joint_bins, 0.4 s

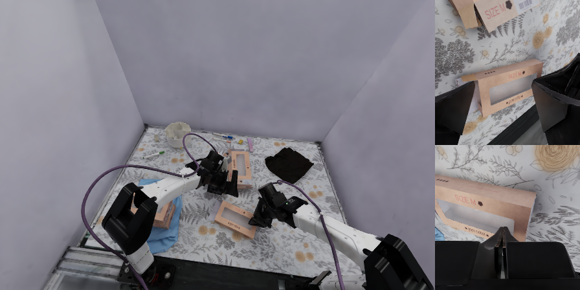R joints 37 87 49 -30 -7 58, 216 -78 48, 23 31 -92, -28 -89 -37, 0. L joints -31 100 70 -26 22 -26, 309 30 97, 25 -58 -77, -26 -81 53, 85. Camera -42 64 805, 66 4 -75, 10 -99 3

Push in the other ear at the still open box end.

128 128 128 128 128 128 0 126 146 123 153 125 124 230
